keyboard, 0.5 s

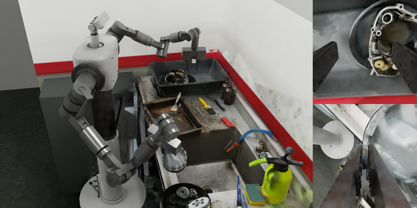R 42 1097 1175, 4 93 36, 80 18 -57, 6. L 261 1090 2065, -2 98 22, -100 0 -6, 66. Camera 1305, 0 56 83, 100 0 0

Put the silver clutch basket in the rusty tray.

R> d21 f1 w134 e3 x6
